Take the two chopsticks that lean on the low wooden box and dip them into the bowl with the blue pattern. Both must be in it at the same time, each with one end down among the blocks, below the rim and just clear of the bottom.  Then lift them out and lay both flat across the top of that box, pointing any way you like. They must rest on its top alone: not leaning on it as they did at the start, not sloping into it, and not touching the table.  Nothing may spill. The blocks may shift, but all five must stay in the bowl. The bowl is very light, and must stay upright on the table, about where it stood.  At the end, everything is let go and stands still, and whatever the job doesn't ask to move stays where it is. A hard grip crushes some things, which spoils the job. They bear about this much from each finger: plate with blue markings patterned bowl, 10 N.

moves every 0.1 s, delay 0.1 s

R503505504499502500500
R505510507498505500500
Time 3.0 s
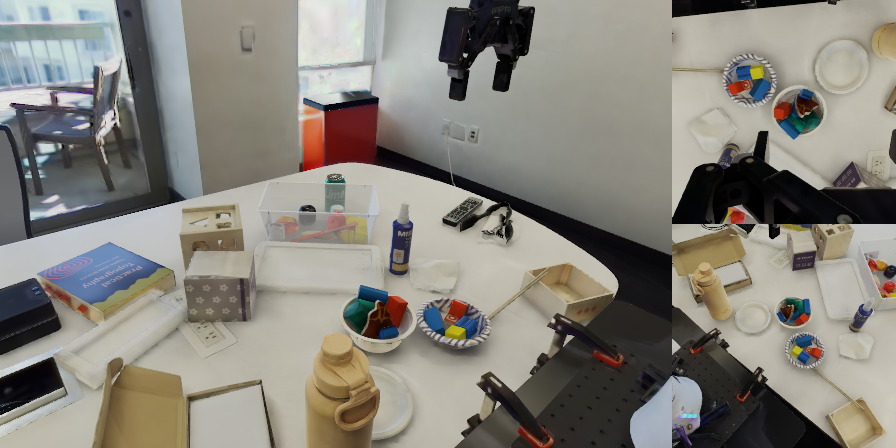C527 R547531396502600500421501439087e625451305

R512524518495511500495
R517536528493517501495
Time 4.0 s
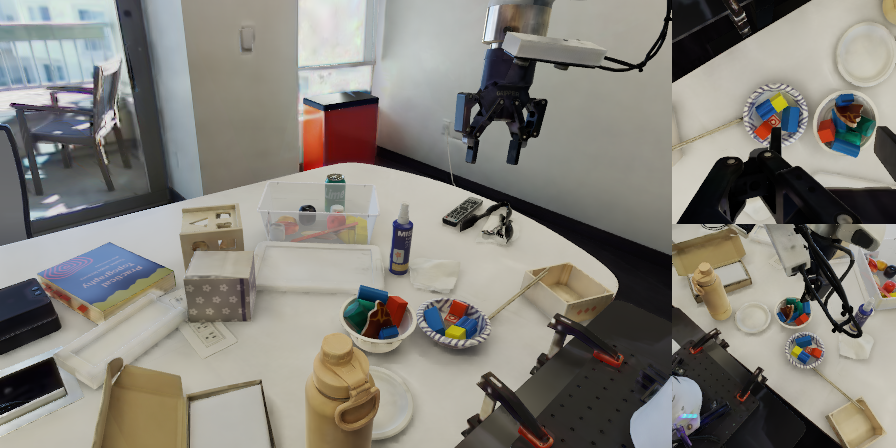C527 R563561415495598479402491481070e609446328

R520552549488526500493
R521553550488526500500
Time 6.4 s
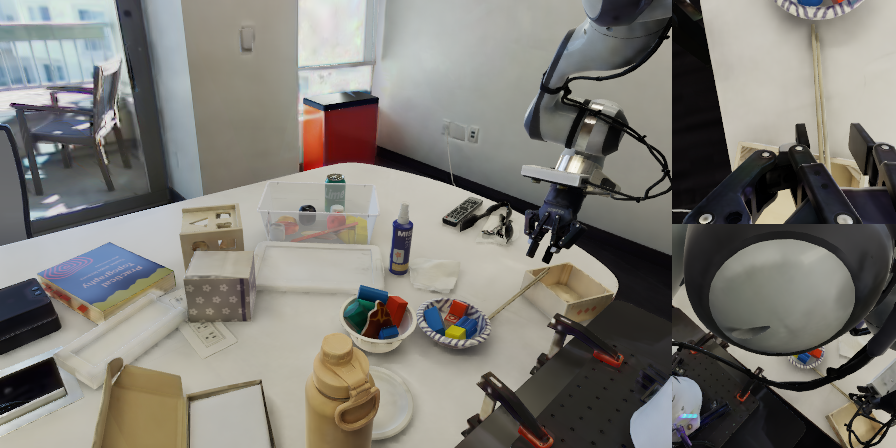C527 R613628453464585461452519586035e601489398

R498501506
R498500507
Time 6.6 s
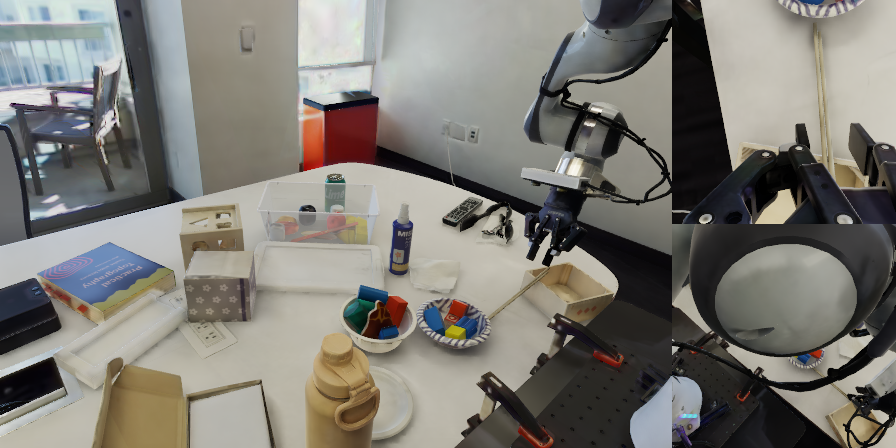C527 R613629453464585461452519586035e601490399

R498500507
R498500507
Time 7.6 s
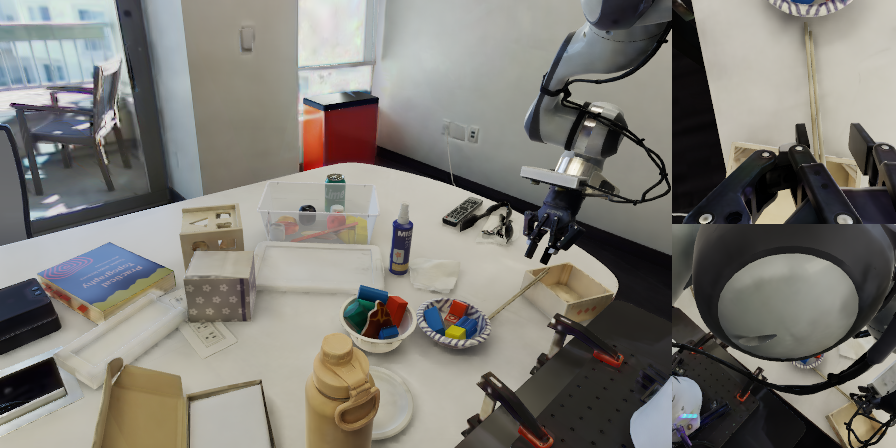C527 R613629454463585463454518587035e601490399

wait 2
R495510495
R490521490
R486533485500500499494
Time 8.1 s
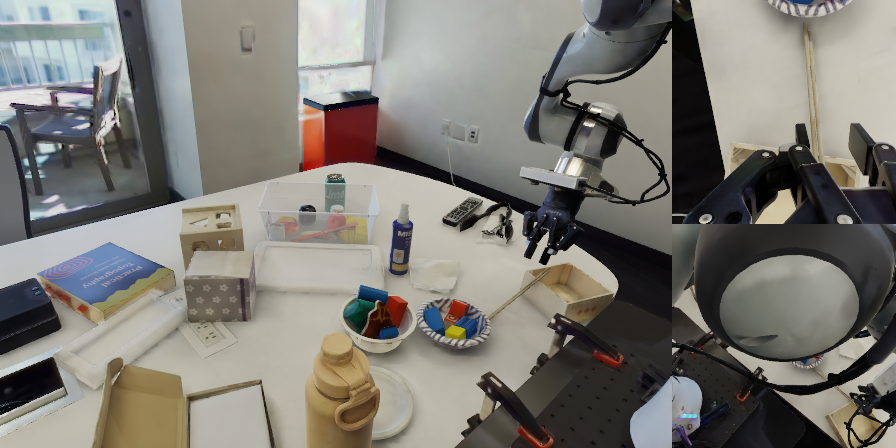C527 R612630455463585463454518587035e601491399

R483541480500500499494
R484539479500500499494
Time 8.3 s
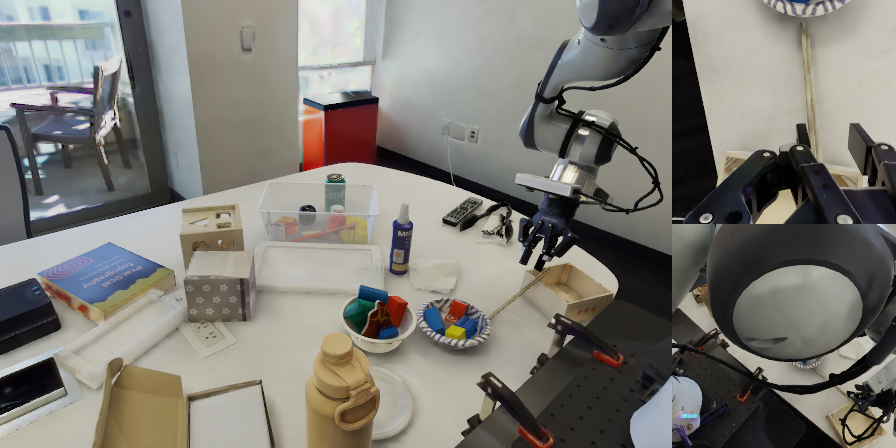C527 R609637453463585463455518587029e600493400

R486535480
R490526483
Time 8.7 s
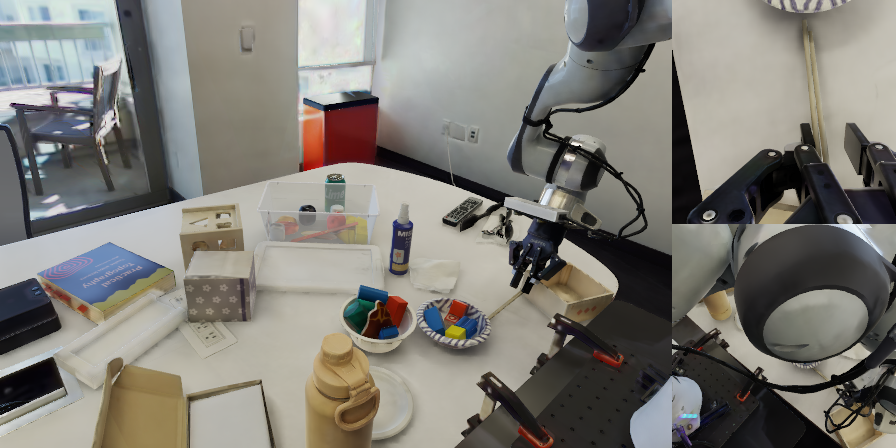C527 R605646449463585463456519588029e599498402

R497508491
R499503493501497500500
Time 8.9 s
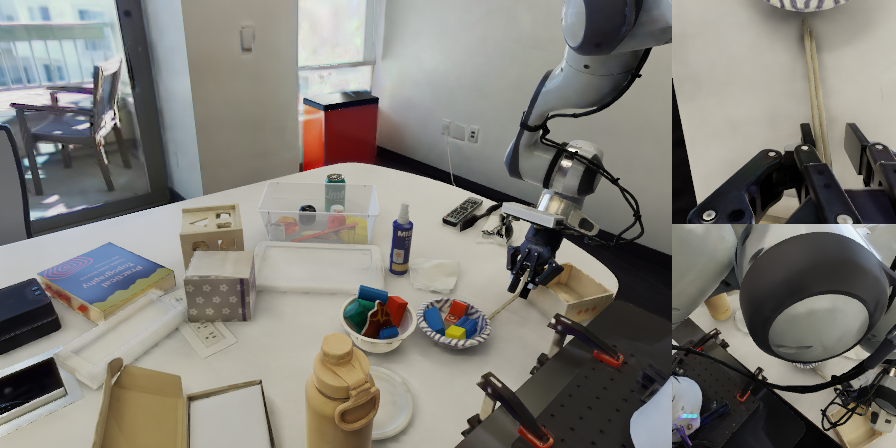C527 R604648448463585463456519588029e599499403

R500501494501497500500
R500499494501497500500
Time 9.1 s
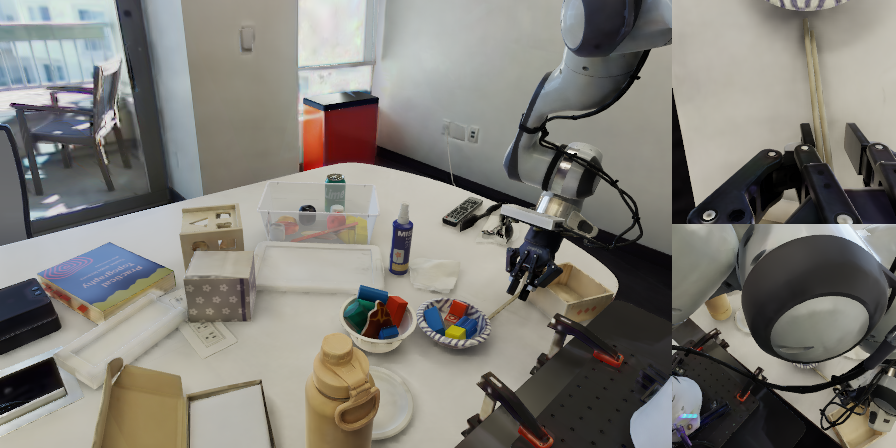C527 R604649448463585463456519588029e599499403

R500499494501497500500
R501499494501497500500
R501499494501497500500
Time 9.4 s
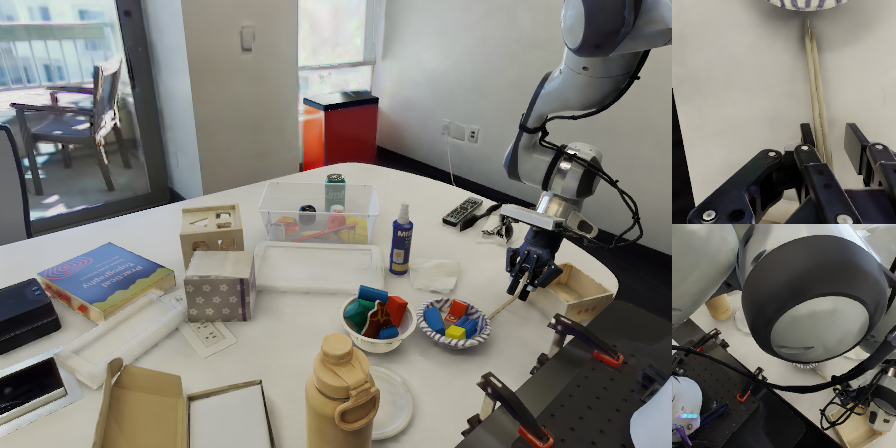C527 R604649447463585463456519588029e599499403

R501499495
R501498496
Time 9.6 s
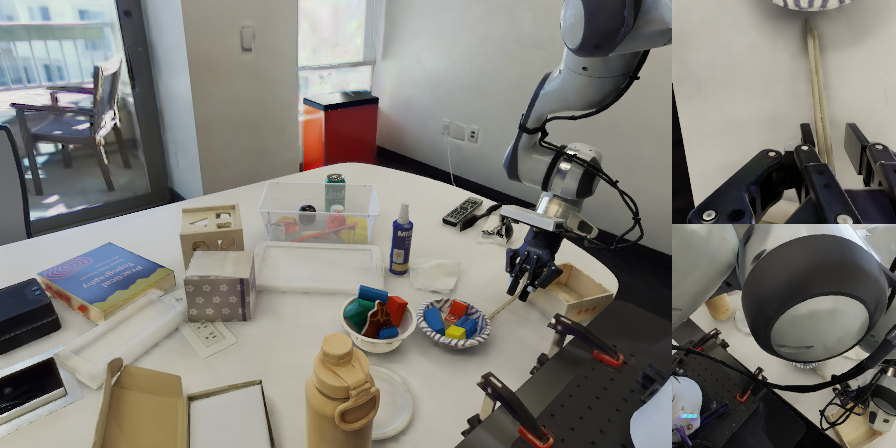C527 R604649447463585463455519587029e599499403

R501497497
R501497499
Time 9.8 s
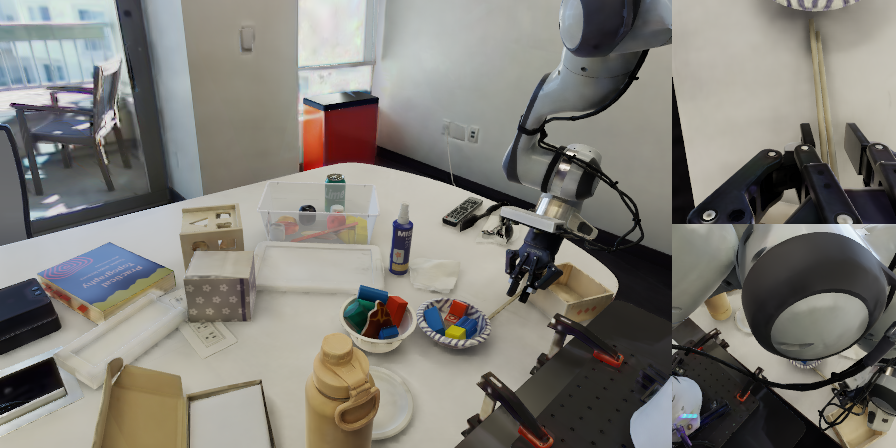C527 R604650446463585462454518587029e598499403

R501496500
R501496500
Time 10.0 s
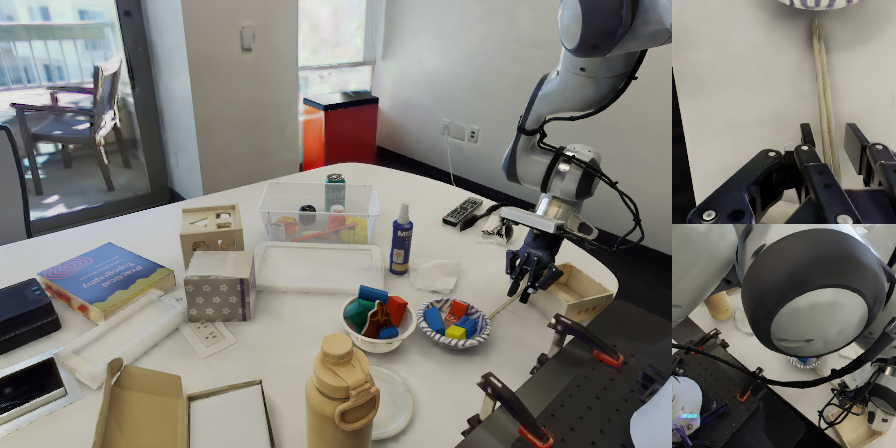C527 R604650446464585462454519587029e598499403

R500497500
R500497500
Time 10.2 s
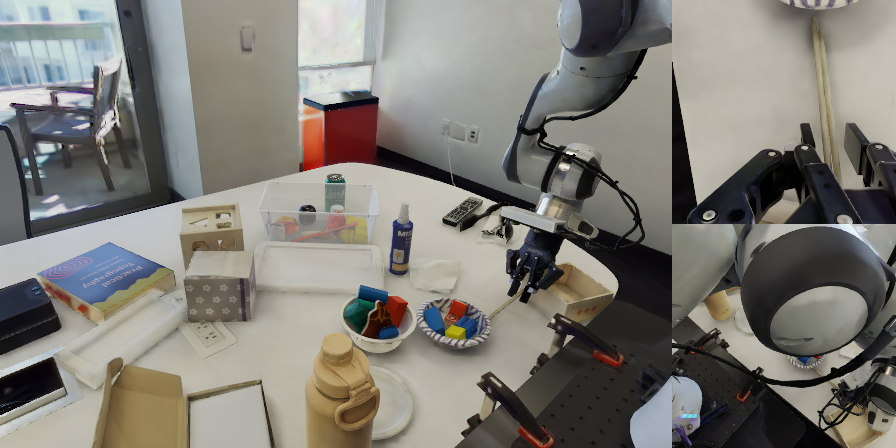C527 R604649446464585462454519587029e598499402

R499498500
hold
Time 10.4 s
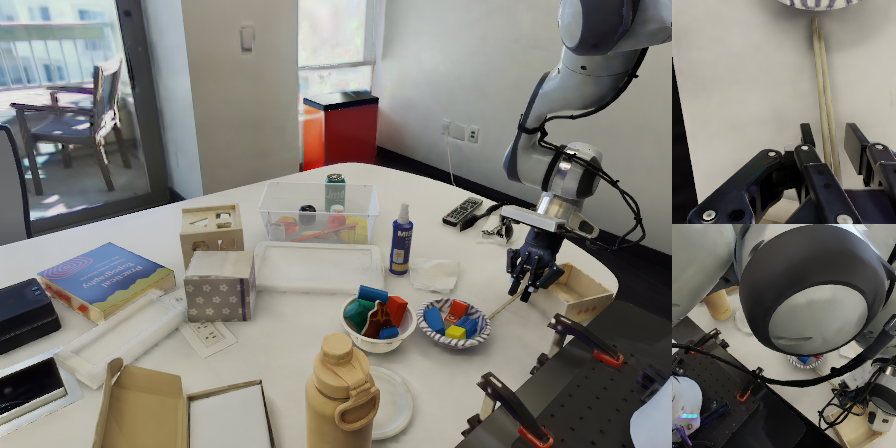C527 R604649446464585463454518587029e598499402

hold
hold
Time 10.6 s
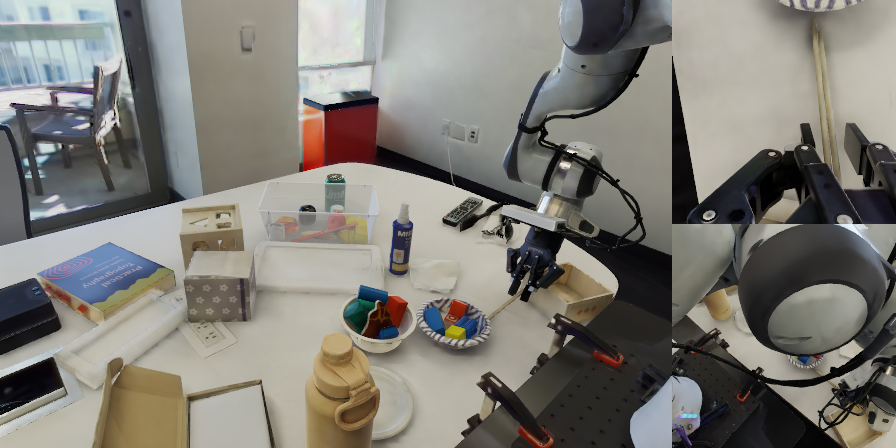C527 R604649446464585463454518587029e598498402

hold
R499501500500500500471
R499501500500500500471
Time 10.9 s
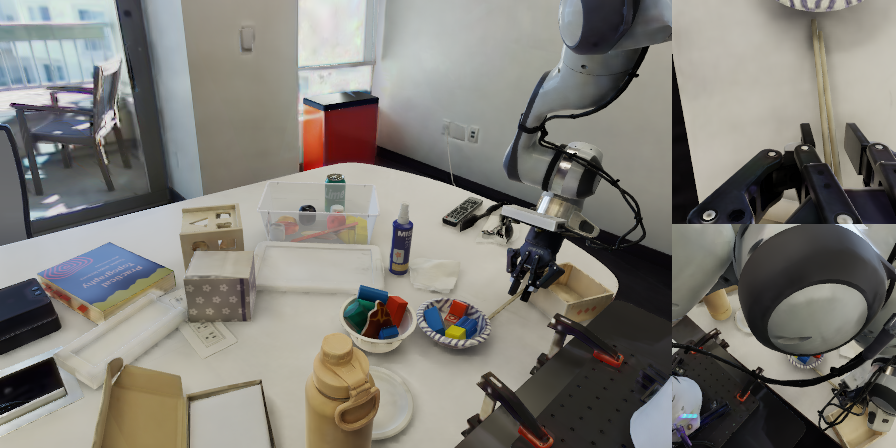C527 R604649446464585463454518587028e598498402

R499501500500500500473
R499501500500500500483
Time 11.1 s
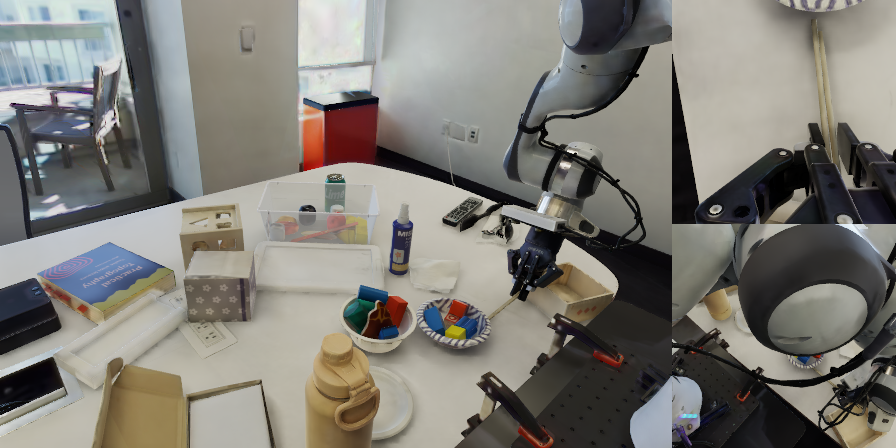C527 R604649446464585463454518587009e598498402

R499501500500500500490
R499501500500500500490
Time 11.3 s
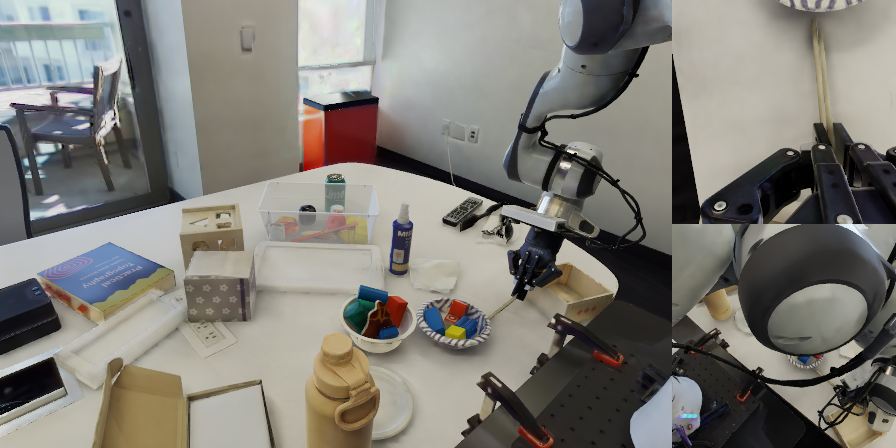C527 R604649446464585463454518587009e598498402

R499501500500500500490
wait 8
R503499502
R506497503
R513492507
R519487511
R522475513
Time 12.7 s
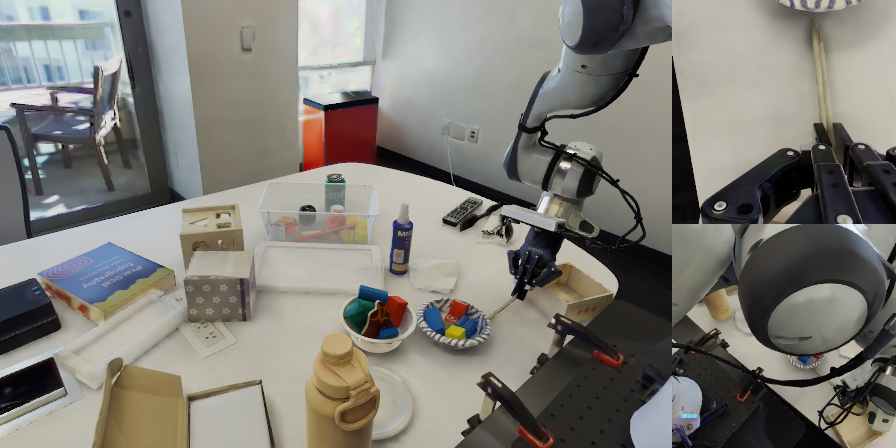C527 R606648447464586463454518587009e598498402

R521464512
R513450507
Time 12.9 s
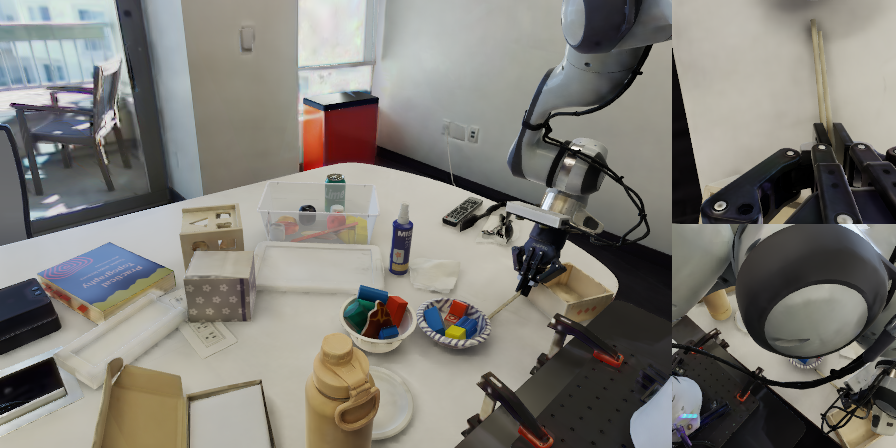C527 R609645449464586465455517588009e599496402

R505441503498499499491
R493441499499500493490
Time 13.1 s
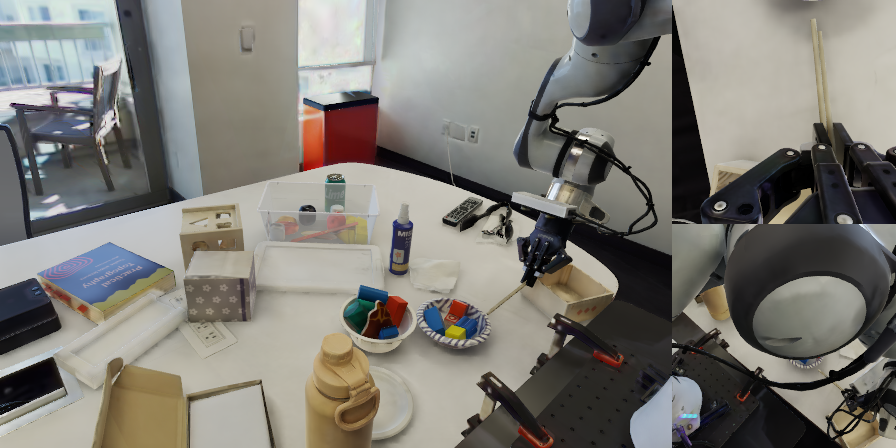C527 R610639452464587465454516588009e599493400

R484445494500500487491
R474452490500500481491
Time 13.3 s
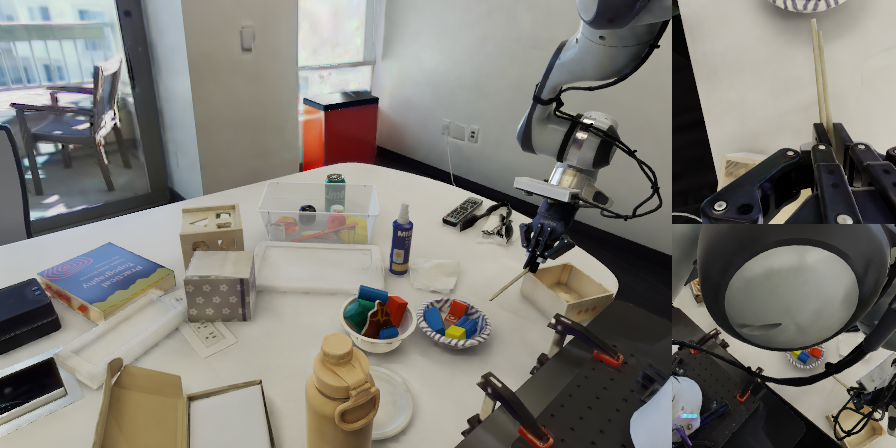C527 R609631453467588466456517588009e597487397

R468459489502500476491
R467464489503501473491
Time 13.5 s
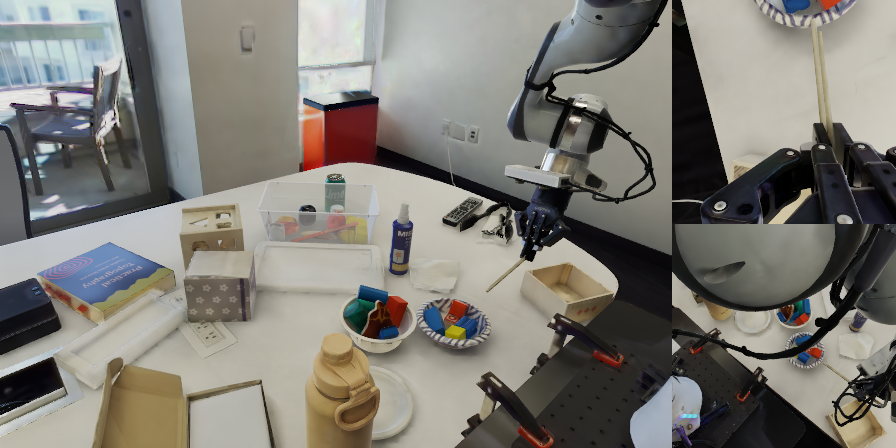C527 R604625453476591467458521588009e592481392

R468466489504501472491
R470467490505502473491
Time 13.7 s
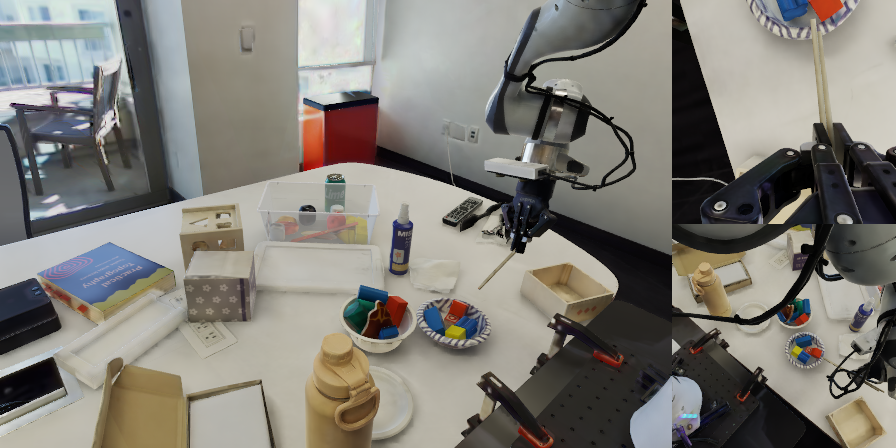C527 R597620452489594469461525588009e584477387

R471467492505502473491
R471468494505503473491
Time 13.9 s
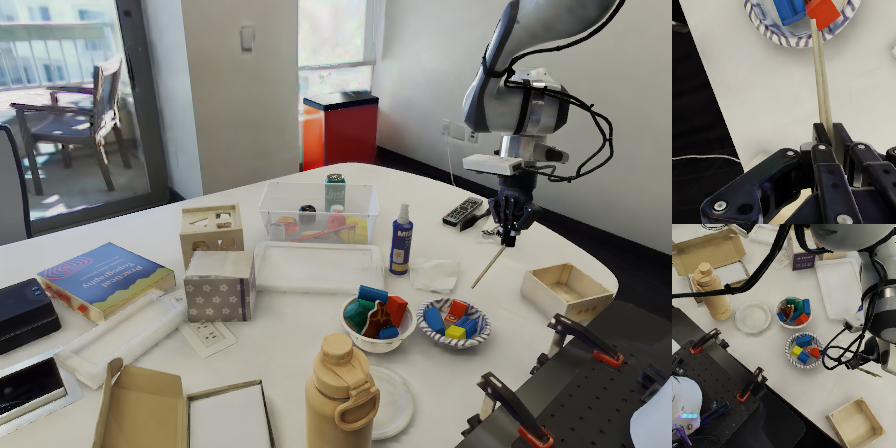C527 R593617451499596470463527589009e579474382

R470469496506503473491
R468470497506503473491
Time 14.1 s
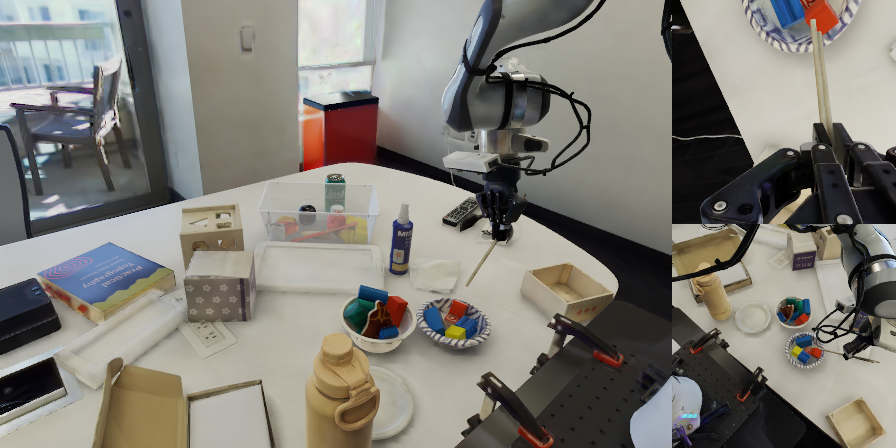C527 R587613450511596473468529590009e573472377

R467471497506503473491
R470475497505503474491
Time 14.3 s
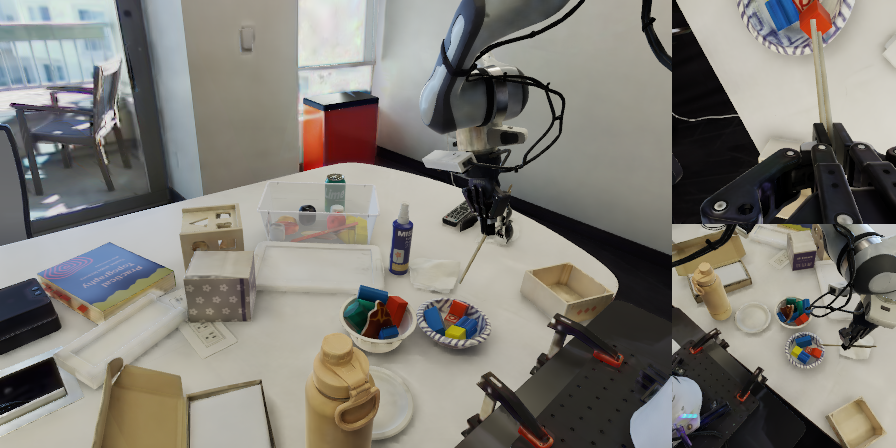C527 R581609450523594476472530591009e568471372

R473478501504503475491
R483490505503503479491
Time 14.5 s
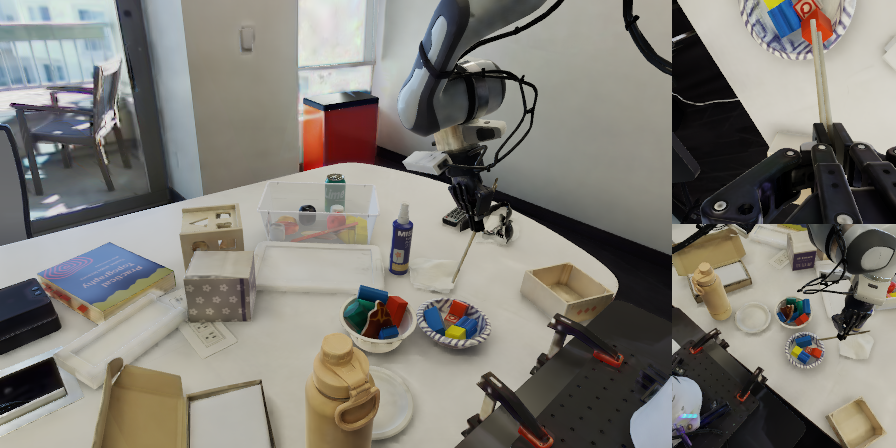C527 R574606448533592478477530592009e563471368

R491502509503502482491
R501512511502502486491
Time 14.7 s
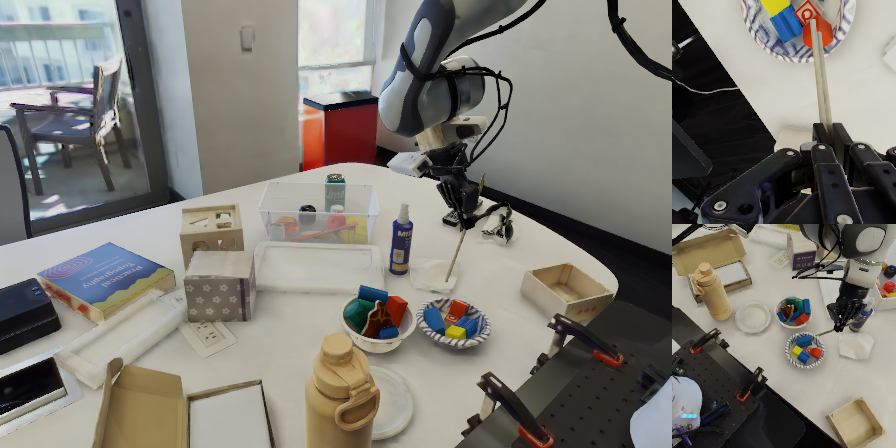C527 R569605447539590479480530593009e559472366

R507516512501501489491
R508513511500501491491
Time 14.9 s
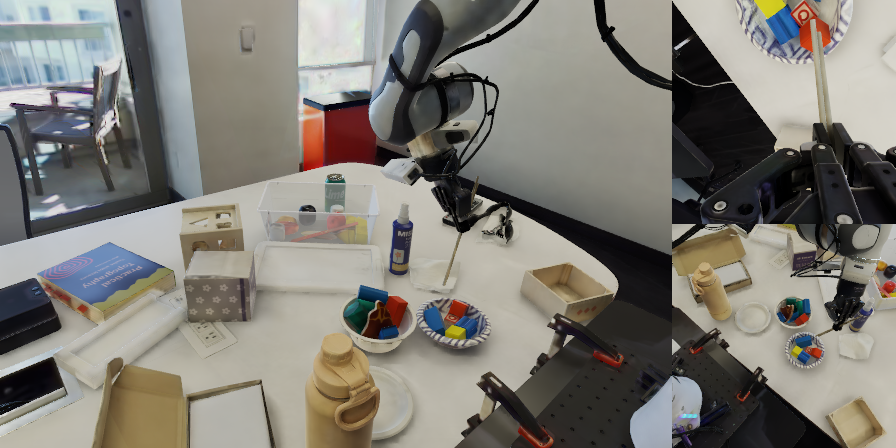C527 R568607447543588480482530594009e556475366

R506510511500500493491
R503504510500500495491
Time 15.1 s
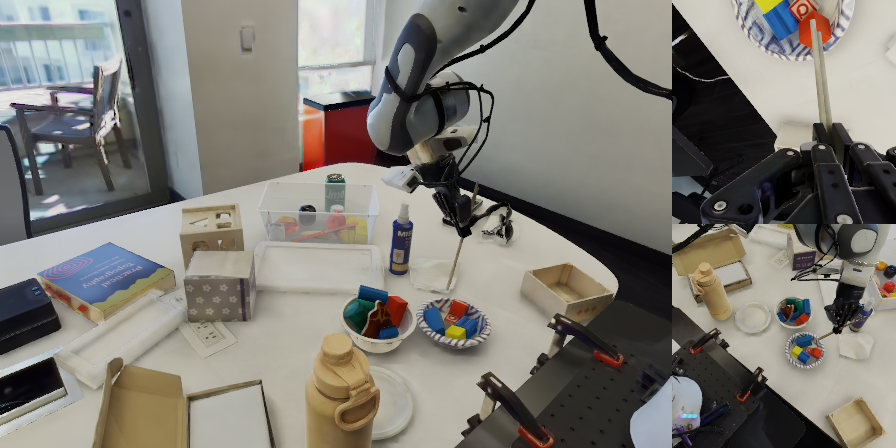C527 R570610447546586480483531594009e554478367

R501501509500501496491
R500499509
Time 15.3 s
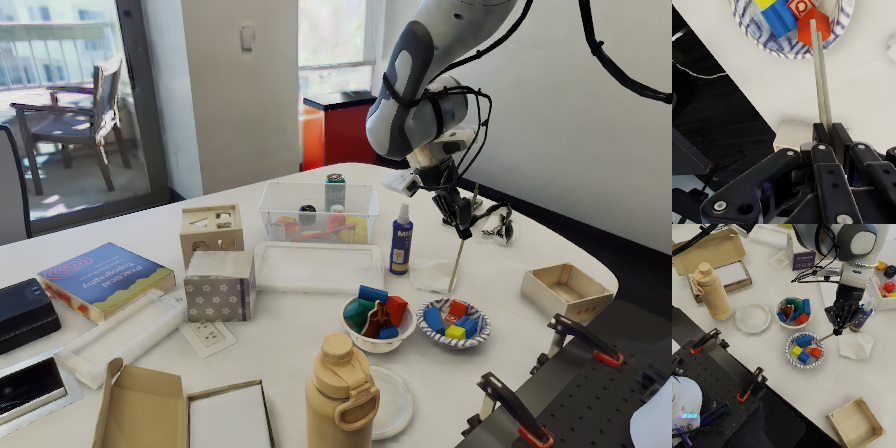C527 R570611447547586480483531594009e554479367

R500498508
R500498507
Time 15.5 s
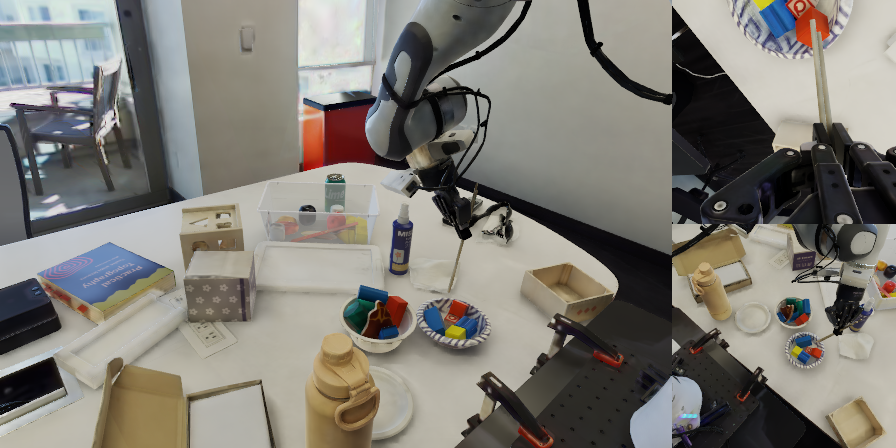C527 R570611448547586480483531594009e553479367

R501498507
R501498506
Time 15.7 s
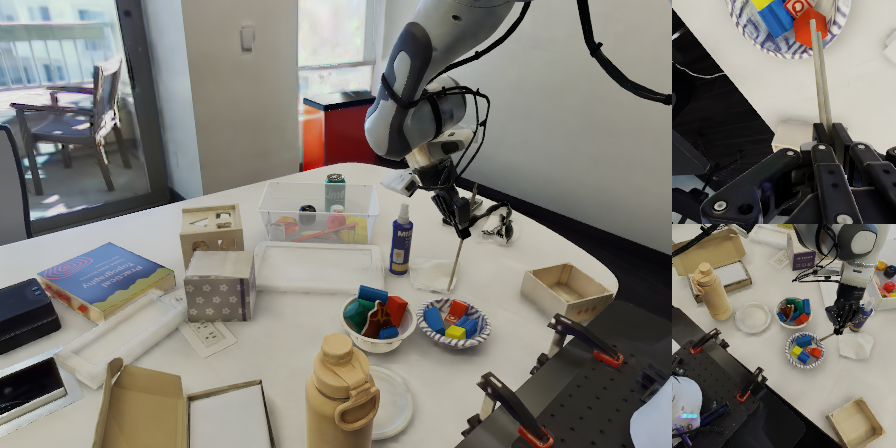C527 R569611448547586480484531594009e553479368

R502499505
R502499503
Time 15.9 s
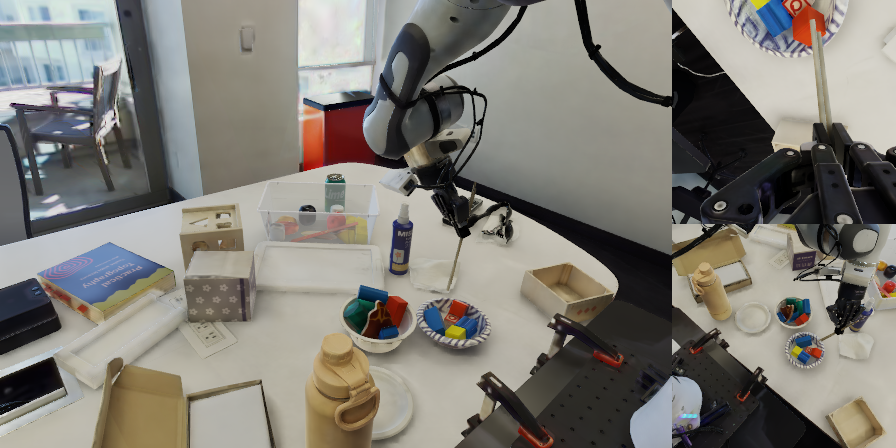C527 R569611449548585480484531594009e553480368

hold
hold
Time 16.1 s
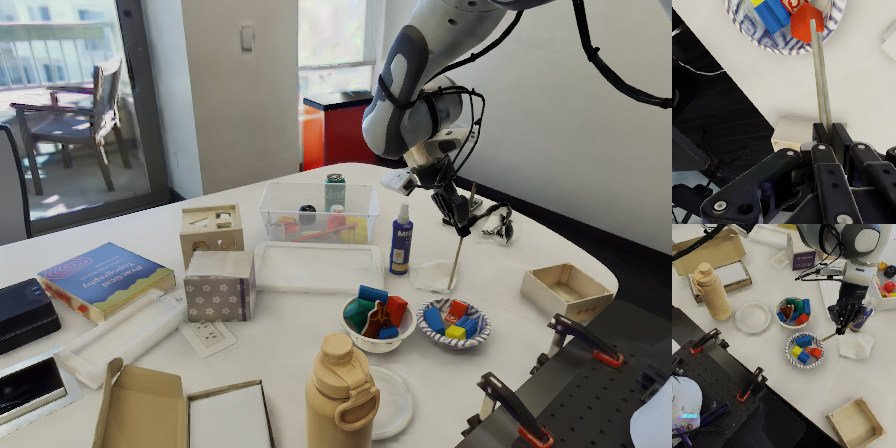C527 R570611450549585480485531594009e553481369

hold
hold
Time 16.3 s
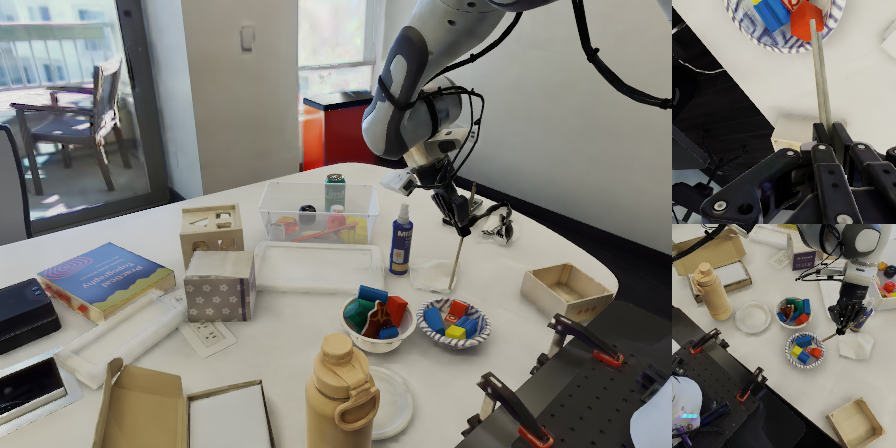C527 R570611450549585480485531594009e553481369

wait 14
R501500498
R501501498
hold
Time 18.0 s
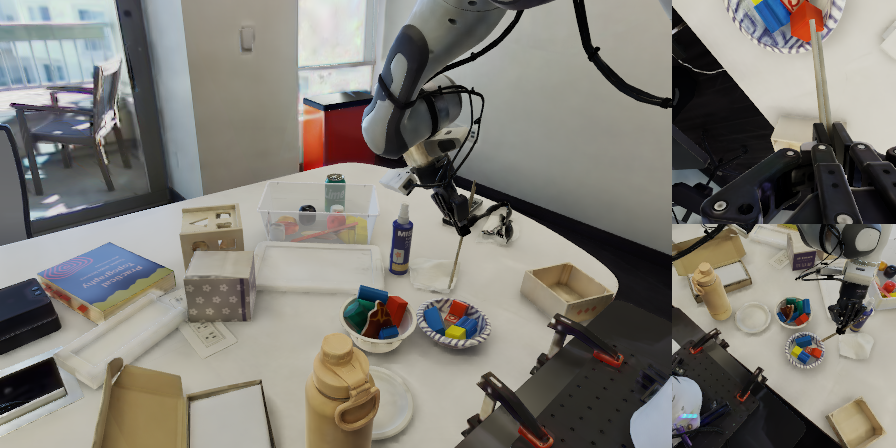C527 R570610450549585480485531594009e553481369

hold
hold
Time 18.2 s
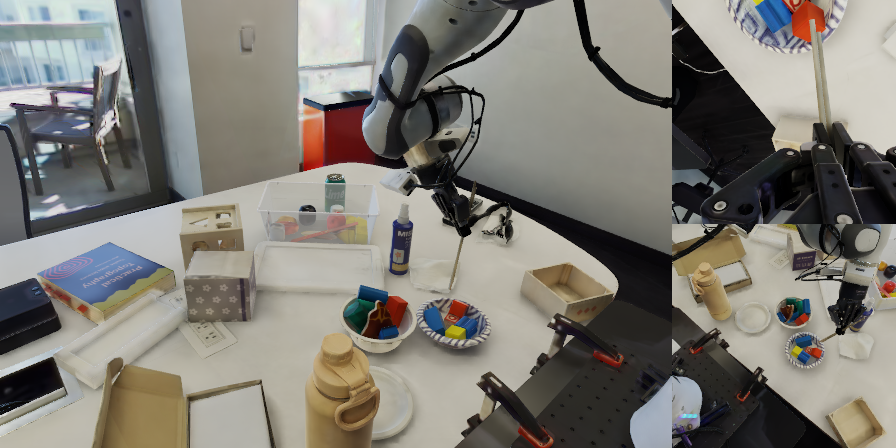C527 R570610449549585479485532594009e553481369

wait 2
R499504501
R498508501
R497513502
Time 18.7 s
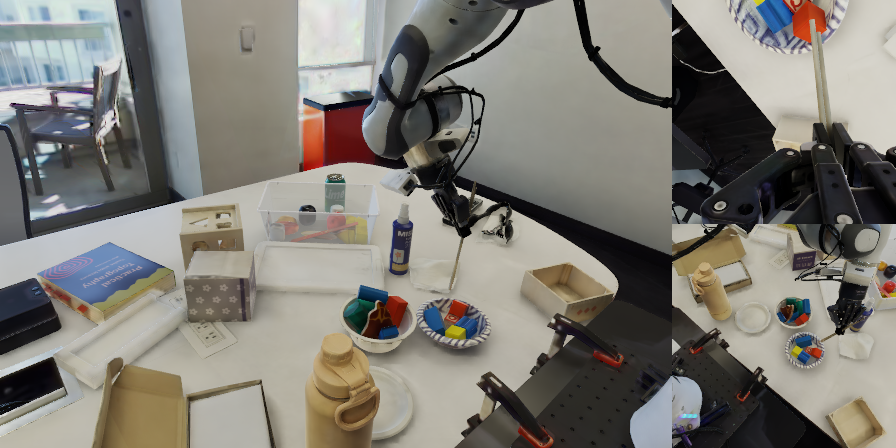C527 R570611449549585479485532594009e553481369

R497517503
R498520504
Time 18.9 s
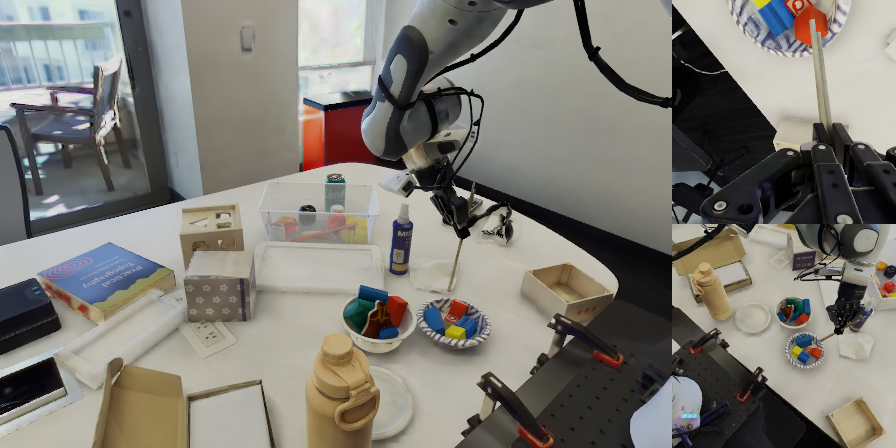C527 R569611448549585479485532593009e553481369

R499522505
R500523505
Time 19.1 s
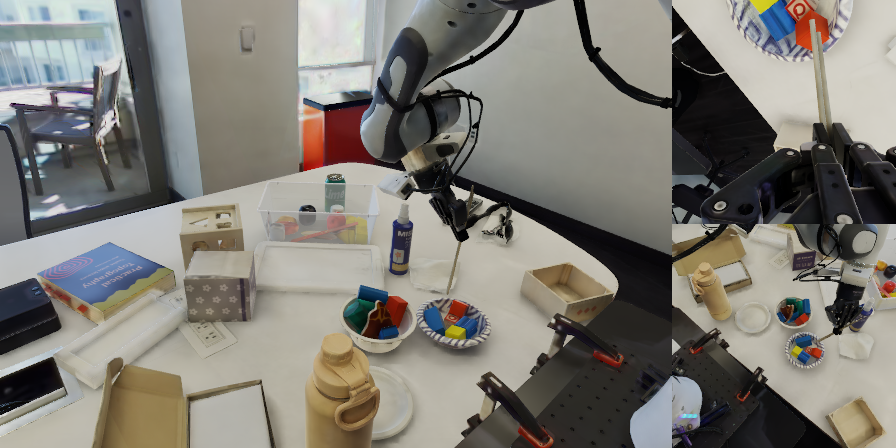C527 R569613448549585479484533593009e553482369

R499524504
R499524503
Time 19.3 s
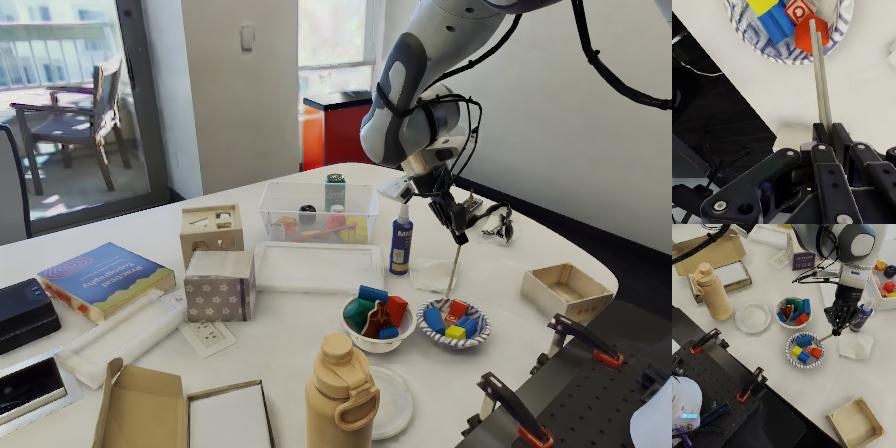C527 R569615447549585479484533593009e552482370

R499523503
R498523502
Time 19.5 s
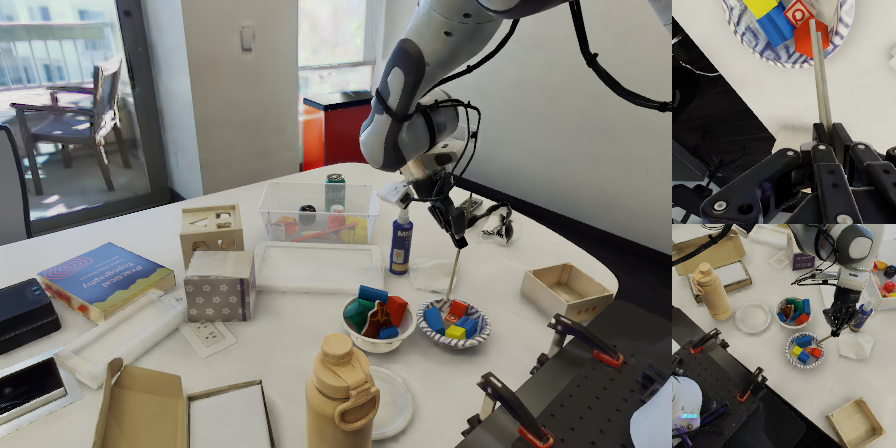C527 R568617447549584479484533593009e552483370

R498523502
R498523501
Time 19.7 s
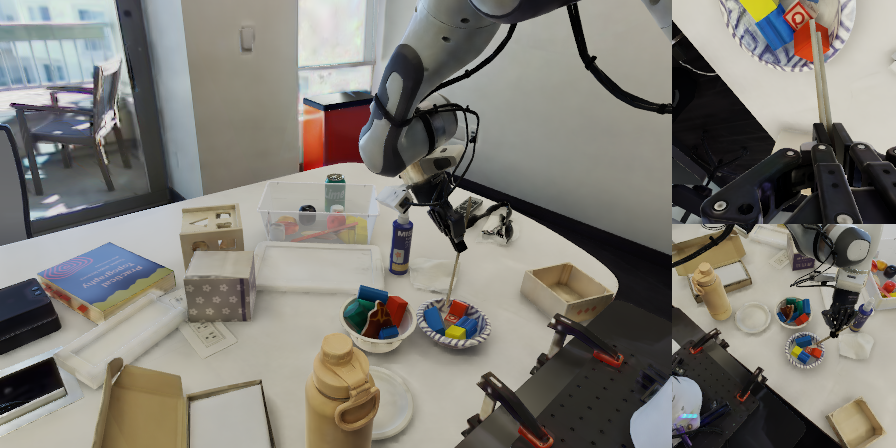C527 R568619446550584479484533593009e551485370

R499524501
R499524501
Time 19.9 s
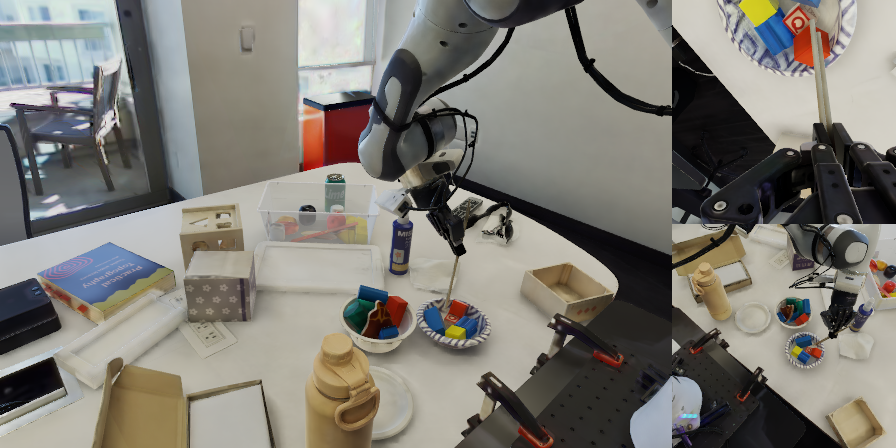C527 R568620446550584479484533593009e551485370

R499524501
R499522502
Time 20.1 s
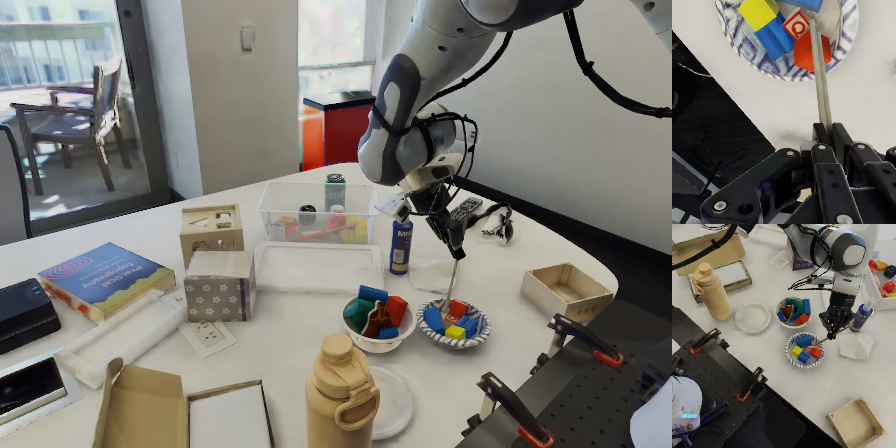C527 R568622445550584479484533593009e550486371

R500519503
R500516504
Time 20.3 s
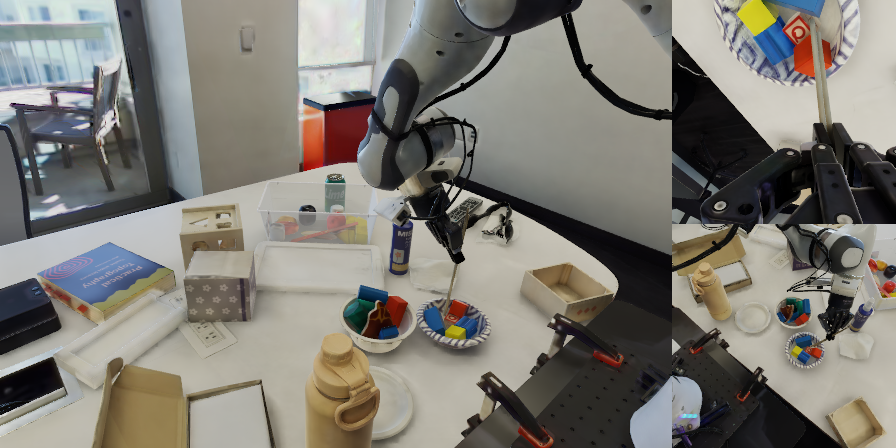C527 R568624444550584479484533593009e550487371

R500513505
R500511505
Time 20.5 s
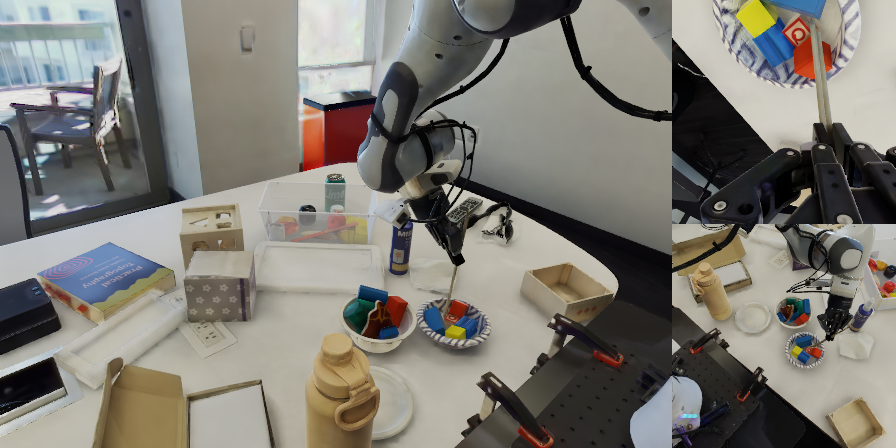C527 R568625444550584479484533593009e550487371

R500511505
R500511505
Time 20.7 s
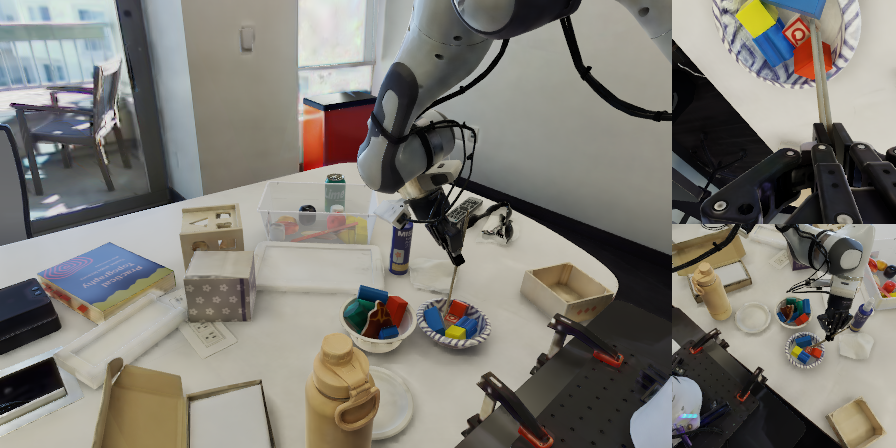C527 R568625444550584479484532593009e549488371

R500510505
R500507504
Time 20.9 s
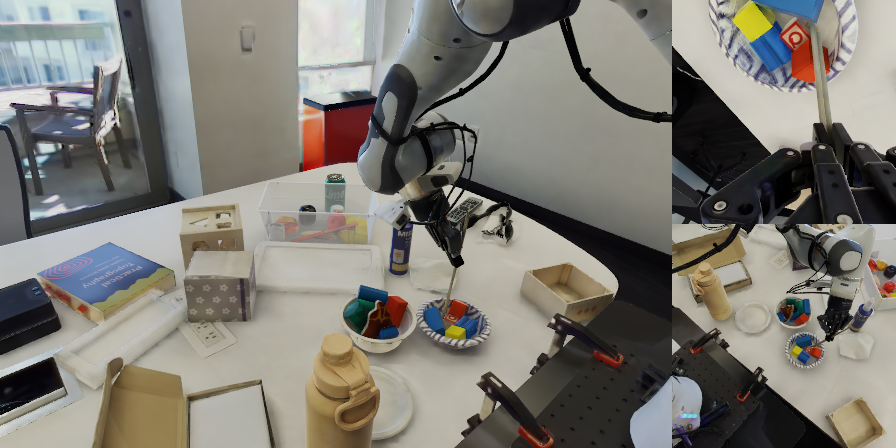C527 R568626444549585479485532594009e549488371

R500503504
R499500504
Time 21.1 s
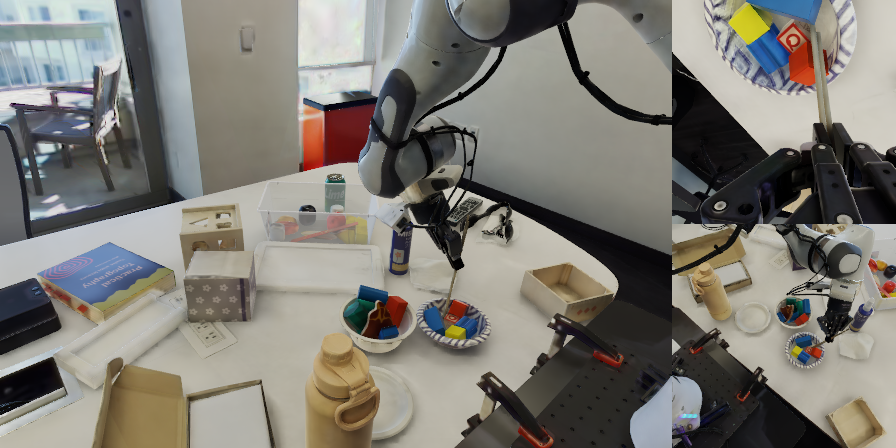C527 R568628445549585479485531594009e549490372

R499498503
R500498502
